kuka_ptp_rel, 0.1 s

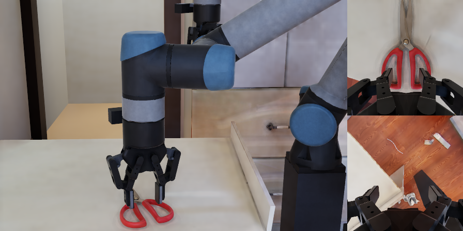R joints -205 -116 115 -89 -90 17, 334 -237 505, 0 -1 -100, -66 -75 0, 85. L joints -191 -83 116 -123 -90 59, 499 268 329, 0 0 -100, -94 -34 0, 46. Camera 476 1057 706, -4 -96 -27, -100 4 0

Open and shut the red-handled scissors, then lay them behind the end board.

L: PTP_REL {A1 -0.02, A2 0.06, A3 0.22, A4 -0.30, A5 0.00, A6 -0.02}
L: GRIP(46.0)
